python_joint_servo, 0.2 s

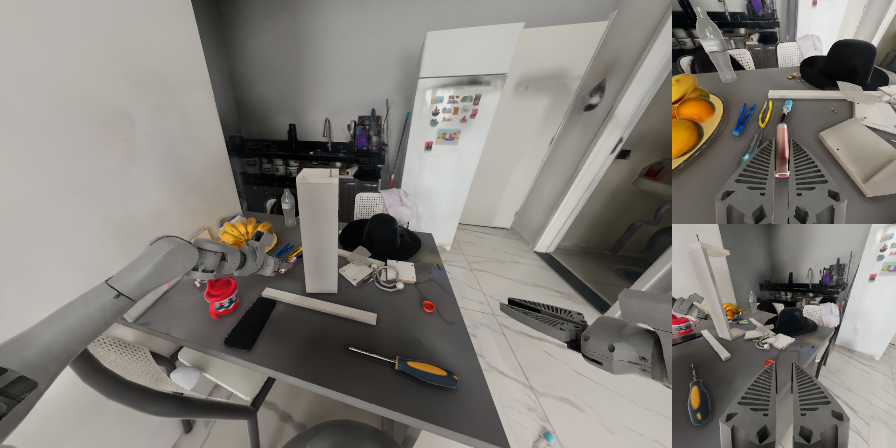R joints -108 -20 69 -141 44 -34 52, 348 -387 147, 83 39 -40, 43 -90 0, 27. L joints 35 58 13 -117 -67 56 7, 634 213 40, 70 -34 -63, -44 -90 -1, 22. Base. Camera 38 26 524, 89 0 -46, 0 -100 0
right.servo_j([-1.878, -0.341, 1.198, -2.464, 0.764, -0.588, 0.906])
right.gripper.move(0.027)
left.servo_j([0.611, 1.008, 0.220, -2.039, -1.173, 0.979, 0.122])
left.gripper.move(0.022)
base.move(0.000, 0.000, 0.000)

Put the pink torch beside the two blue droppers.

left.servo_j([0.629, 1.004, 0.238, -2.025, -1.145, 0.948, 0.109])
left.gripper.move(0.000)
